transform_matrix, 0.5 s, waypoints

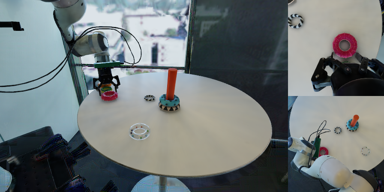R 516 305 3, -14 -37 -92, -95 30 3, 88. Camera 190 -439 394, 55 70 -46, 78 -63 -2
matrix: -0.269 -0.952 -0.144 0.516 -0.877 0.304 -0.372 0.305 0.398 0.026 -0.917 0.003; gripper: 0.088

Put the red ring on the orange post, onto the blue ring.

matrix: -0.272 -0.954 -0.122 0.512 -0.871 0.298 -0.391 0.286 0.409 0.000 -0.912 0.002
